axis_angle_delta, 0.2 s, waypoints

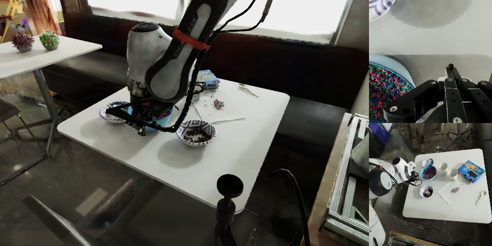R 630 224 63, 17 1 -98, -10 99 -1, 4. Camera 147 624 525, 49 -65 -57, -80 -60 0

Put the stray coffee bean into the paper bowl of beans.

position: -8.1 -5.3 2.7; rotation: 0.00 0.79 0.61 4.2; gripper: 0.0
